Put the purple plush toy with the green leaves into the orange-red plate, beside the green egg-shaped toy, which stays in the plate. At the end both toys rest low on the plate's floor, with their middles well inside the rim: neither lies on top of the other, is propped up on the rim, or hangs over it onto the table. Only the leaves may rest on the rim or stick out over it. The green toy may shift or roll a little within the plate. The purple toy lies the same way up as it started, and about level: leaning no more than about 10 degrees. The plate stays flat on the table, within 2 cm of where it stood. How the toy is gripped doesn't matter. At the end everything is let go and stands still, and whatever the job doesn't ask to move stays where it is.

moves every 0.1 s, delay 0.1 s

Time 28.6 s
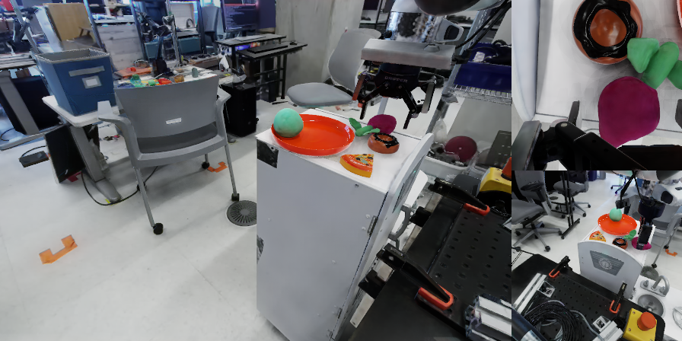C535 R577562382500600501416499554088e624423302

R498507503500500500460
R498506503500500500460
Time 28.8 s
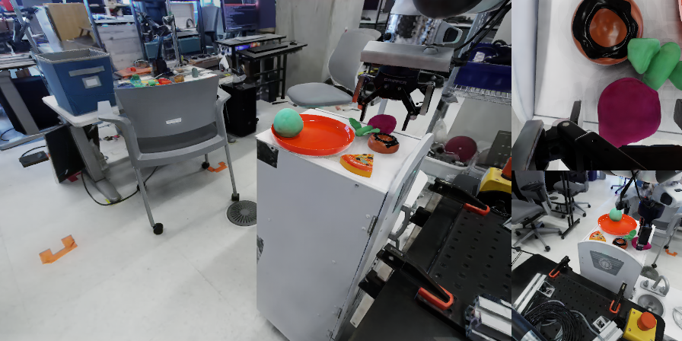C535 R577562382500600501416499555081e624423303

R498506503499500500460
R498505503499500500460
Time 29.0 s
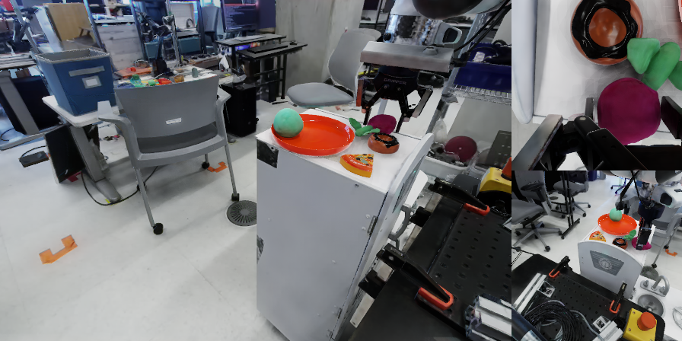C535 R577562382500600501416499555060e624423303

R498504503500499500460
R498503503500499500460
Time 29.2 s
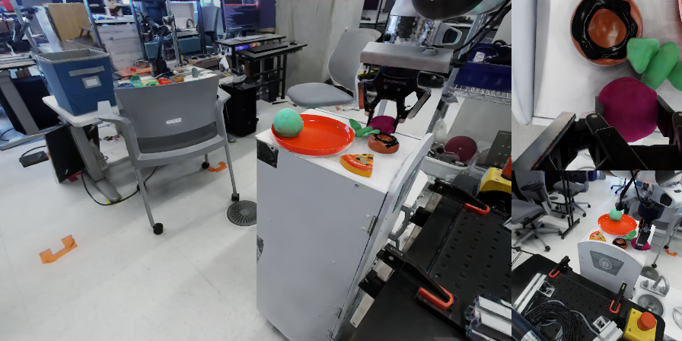C535 R577563382499600501416499555050e624423303

R498502503500499500460
R498497503500499500460
